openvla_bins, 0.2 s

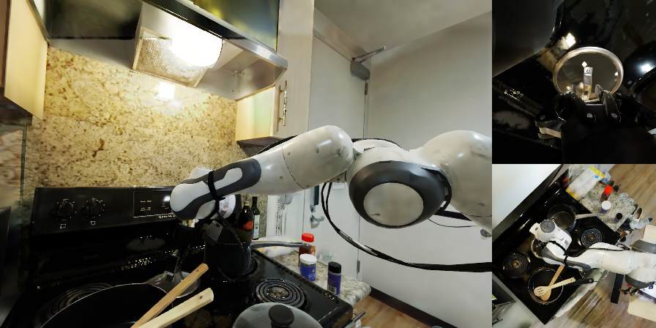R -228 343 613, -30 95 0, -2 -1 -100, 51. Camera 373, 5 -100 1

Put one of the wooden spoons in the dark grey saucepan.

136 105 123 128 127 128 146
